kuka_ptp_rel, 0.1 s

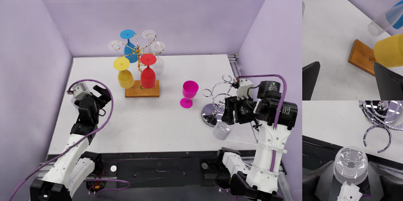R joints -17 52 84 -94 -23 -22, 129 -287 289, 53 24 -81, 23 -96 -14, 56. L joints -11 44 26 4 -19 -38, 311 279 207, 96 14 -23, 24 -81 53, 90. Camera -204 25 954, 53 0 -84, -2 -100 -2

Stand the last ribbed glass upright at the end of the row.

R: PTP_REL {A1 1.23, A2 0.08, A3 0.34, A4 1.13, A5 -0.89, A6 2.86}
R: GRIP(15.6)
L: PTP_REL {A1 -2.27, A2 0.00, A3 -0.37, A4 1.44, A5 -1.91, A6 -2.39}
L: GRIP(90.4)
